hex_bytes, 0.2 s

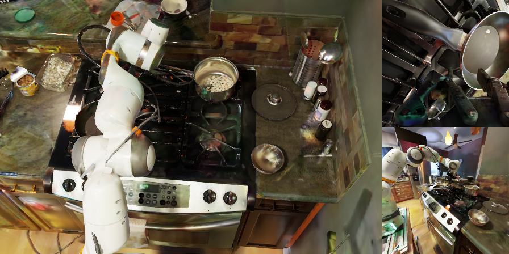R -248 1191 886, -41 88 -23, -72 -47 -52, 45. Camera 1551, -1 85 53, 100 1 0

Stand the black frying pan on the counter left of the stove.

8027FC7FF7F97FF7FD7E8
